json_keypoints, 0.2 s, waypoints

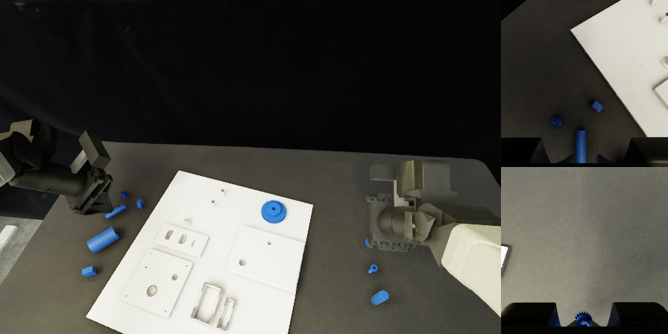R 434 -249 49, 49 -1 -87, 0 -100 1, 13. L 464 364 51, 35 -38 -85, -72 -69 2, 26. Camera 198 -25 569, 62 9 -78, 10 -99 -3
{"right": {"points": [374.3, -247.8, 153.3, 433.7, -232.6, 48.9, 433.6, -265.4, 49.2]}, "left": {"points": [421.7, 410.3, 153.6, 447.3, 348.3, 51.4, 480.4, 380.3, 50.7]}}

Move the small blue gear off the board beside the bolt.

{"right": {"points": [373.8, -250.5, 138.5, 432.9, -240.1, 34.1, 433.0, -260.1, 34.1]}, "left": {"points": [426.8, 408.3, 149.2, 454.2, 348.4, 46.3, 486.6, 381.0, 46.3]}}
